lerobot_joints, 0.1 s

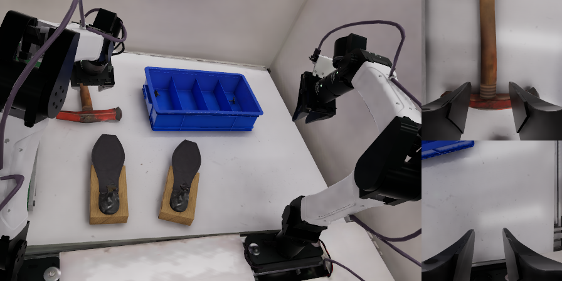R joints -18 72 70 -56 -4 -8, 270 -380 205, 48 -8 -88, -16 -99 0, 36. L joints -23 118 90 -26 -17 -23, 473 140 85, 62 6 -78, 11 -99 1, 48. Camera -267 192 715, 61 -39 -69, -25 -92 30
{"right_j1.pos": -18.2, "right_j2.pos": 72.5, "right_j3.pos": 69.8, "right_j4.pos": -56.5, "right_j5.pos": -4.5, "right_j6.pos": -7.9, "right_grip.pos": 41, "left_j1.pos": -23.4, "left_j2.pos": 117.7, "left_j3.pos": 89.5, "left_j4.pos": -25.5, "left_j5.pos": -17.4, "left_j6.pos": -23.3, "left_grip.pos": 55}

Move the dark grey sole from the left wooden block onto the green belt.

{"right_j1.pos": -18.2, "right_j2.pos": 72.5, "right_j3.pos": 69.8, "right_j4.pos": -56.5, "right_j5.pos": -4.5, "right_j6.pos": -7.9, "right_grip.pos": 42, "left_j1.pos": -24.4, "left_j2.pos": 109.4, "left_j3.pos": 89.0, "left_j4.pos": -33.6, "left_j5.pos": -15.4, "left_j6.pos": -20.2, "left_grip.pos": 55}
